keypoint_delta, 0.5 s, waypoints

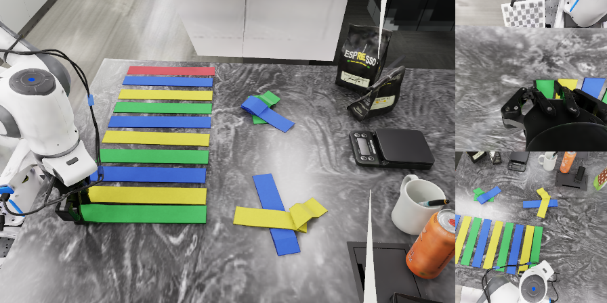R -319 699 520, -1 100 -1, 1 1 100, 49. Camera 711, 1 70 72, 100 -1 0

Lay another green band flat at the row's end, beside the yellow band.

R503495492502498477503502512
